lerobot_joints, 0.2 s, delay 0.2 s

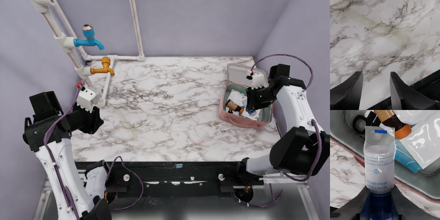R joints -17 83 71 -58 -14 -29, 289 -361 156, 37 15 -92, 27 -96 -5, 22. L joints 25 48 68 -75 39 42, 181 298 264, 66 -37 -65, -49 -87 0, 32. Camera -110 44 852, 49 -1 -87, -1 -100 0
{"right_j1.pos": -16.6, "right_j2.pos": 83.5, "right_j3.pos": 71.0, "right_j4.pos": -58.3, "right_j5.pos": -14.0, "right_j6.pos": -29.1, "right_grip.pos": 24, "left_j1.pos": 25.2, "left_j2.pos": 48.0, "left_j3.pos": 67.6, "left_j4.pos": -74.6, "left_j5.pos": 39.2, "left_j6.pos": 42.4, "left_grip.pos": 36}

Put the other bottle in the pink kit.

{"right_j1.pos": -23.6, "right_j2.pos": 93.9, "right_j3.pos": 77.1, "right_j4.pos": -48.1, "right_j5.pos": 1.5, "right_j6.pos": 4.0, "right_grip.pos": 0, "left_j1.pos": 25.2, "left_j2.pos": 48.0, "left_j3.pos": 67.6, "left_j4.pos": -74.6, "left_j5.pos": 39.2, "left_j6.pos": 42.4, "left_grip.pos": 35}
